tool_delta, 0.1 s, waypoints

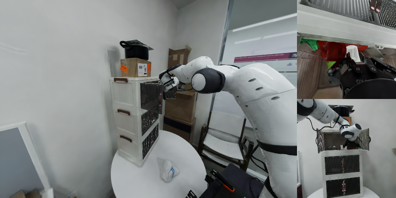R -8 228 889, -81 54 22, -26 1 -97, 42. Camera 831, 0 26 96, 100 2 0

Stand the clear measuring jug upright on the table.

R497500501499500501501
